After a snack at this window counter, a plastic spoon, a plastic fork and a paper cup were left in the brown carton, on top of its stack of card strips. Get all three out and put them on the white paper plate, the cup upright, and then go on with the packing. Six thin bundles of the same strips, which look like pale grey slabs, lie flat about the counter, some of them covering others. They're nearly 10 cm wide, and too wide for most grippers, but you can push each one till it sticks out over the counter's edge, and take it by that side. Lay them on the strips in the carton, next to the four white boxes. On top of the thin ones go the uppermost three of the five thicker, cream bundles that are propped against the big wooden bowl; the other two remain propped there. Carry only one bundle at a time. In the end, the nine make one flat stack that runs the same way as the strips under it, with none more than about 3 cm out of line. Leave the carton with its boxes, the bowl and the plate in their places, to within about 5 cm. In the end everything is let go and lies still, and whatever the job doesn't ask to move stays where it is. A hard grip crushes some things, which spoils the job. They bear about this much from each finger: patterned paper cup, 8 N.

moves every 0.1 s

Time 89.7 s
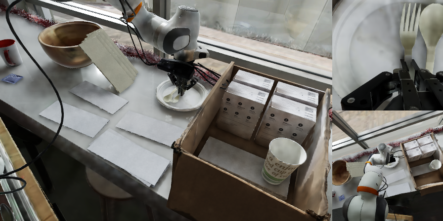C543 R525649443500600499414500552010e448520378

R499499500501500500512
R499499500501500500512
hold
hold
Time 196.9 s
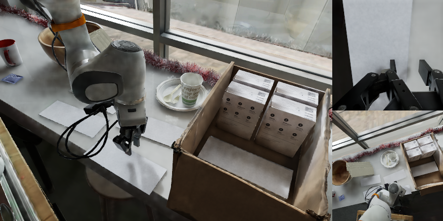C543 R482646366497600494551507586040e434482353

R499497499
R499497499
R499497499
R499497499
R499497499
R499497499
R499497500
R499497500
R499502500
R498507500
R498510500
R499513499
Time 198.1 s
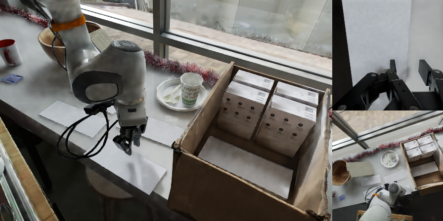C543 R481646366497600494551507585040e434482353

R499514499
R500514499
R502512499
R503511500
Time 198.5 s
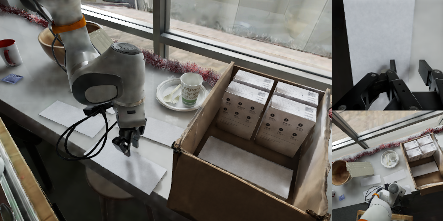C543 R481647365496600494551507585040e435483353

R503510500
R503509500
R502509499
R501507497
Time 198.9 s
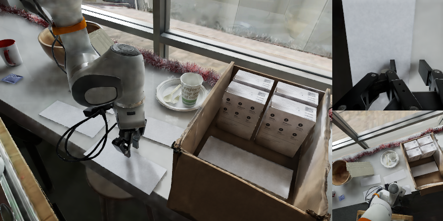C543 R481648365496600494551507585040e436483353

R500505496
R499503495
R499501494
R497500493
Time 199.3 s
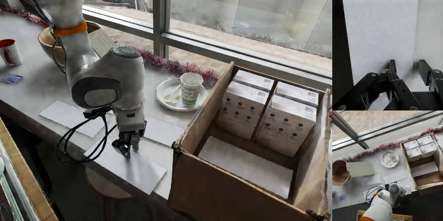C543 R481649364496600494552507585040e436484353

R496500492
R494500492
R493499491
R493499490
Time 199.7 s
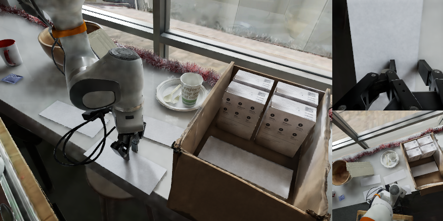C543 R480649363496600494552507585040e437484353

R493498490
R493498490
R492498488
R492498488
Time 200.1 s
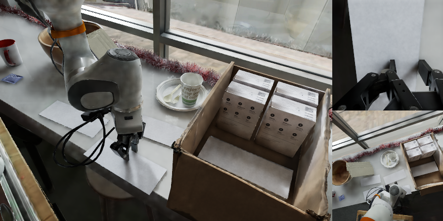C543 R480649363497600494552506585040e437484353

R492498489
R492498490
R493498490
R493498491
R493498491
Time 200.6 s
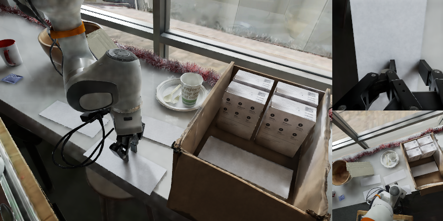C543 R479649362497600494552506585040e437484352

R493498492
R495498494
R497498496
R500498500
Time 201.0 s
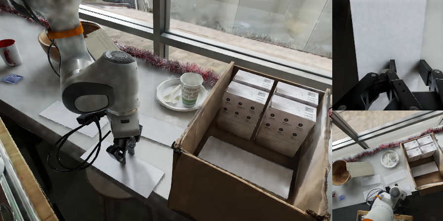C543 R477649359496600494551507586040e436483352

R501498501
R502498503
R502498503
R502498503
R502498503
R502498502
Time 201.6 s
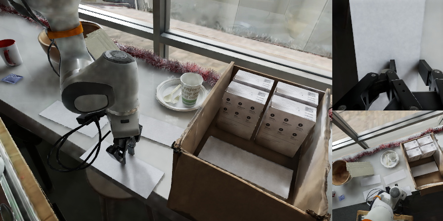C543 R478649359497600494551507585040e436483352

R501499502
hold
hold
hold
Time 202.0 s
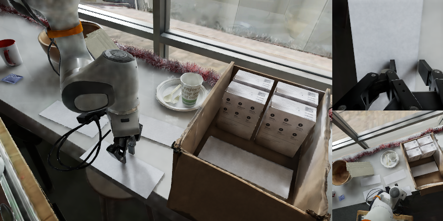C543 R478649360497600494551506586040e436483352

hold
hold
hold
R502497502500501500518
R504493505500501500518
